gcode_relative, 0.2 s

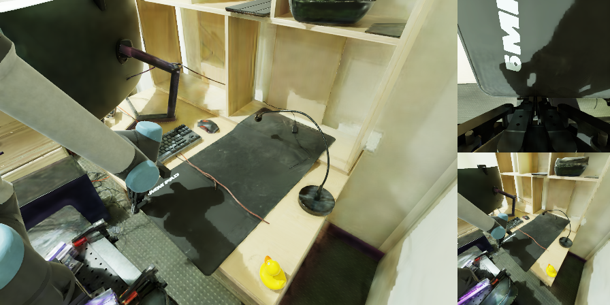R 306 73 2, -42 5 -91, -10 -99 0, 1. Camera 106 -467 668, 61 45 -65, 60 -80 0

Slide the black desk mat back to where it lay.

G91 G1 X1.1 Y-1.6 Z0.0 A0.0 B0.0 C0.0 S0.0
